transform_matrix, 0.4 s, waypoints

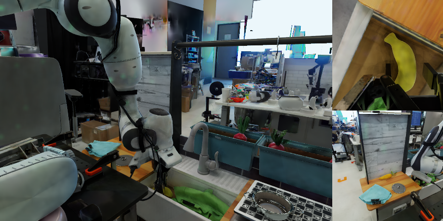R 565 -124 -68, 12 7 -99, 86 48 13, 48. Camera 23 -598 459, 74 62 -26, 64 -77 0
matrix: -0.489 0.864 0.116 0.565 0.872 0.485 0.066 -0.124 0.001 0.133 -0.991 -0.068; gripper: 0.048

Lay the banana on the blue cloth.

matrix: -0.485 0.867 0.114 0.565 0.874 0.481 0.068 -0.127 0.004 0.132 -0.991 -0.065
